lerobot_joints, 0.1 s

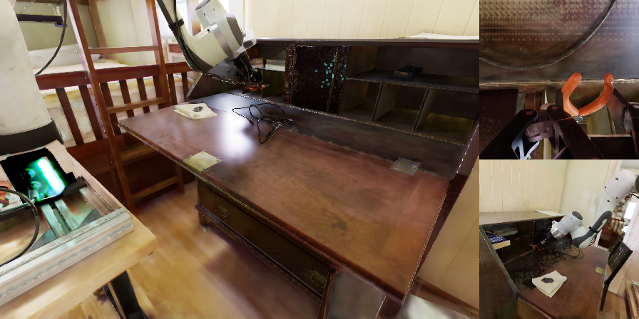R joints 1 30 -13 -117 -55 192 55, 714 -45 83, 63 -4 -78, 7 100 1, 50. Camera -38 -641 274, 65 59 -48, 66 -75 -2
{"j1.pos": 0.6, "j2.pos": 30.3, "j3.pos": -13.5, "j4.pos": -116.5, "j5.pos": -55.3, "j6.pos": 191.6, "j7.pos": 54.7, "grip.pos": 56}

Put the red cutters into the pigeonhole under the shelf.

{"j1.pos": -4.4, "j2.pos": 38.9, "j3.pos": -6.8, "j4.pos": -105.2, "j5.pos": -54.7, "j6.pos": 189.0, "j7.pos": 52.8, "grip.pos": 11}
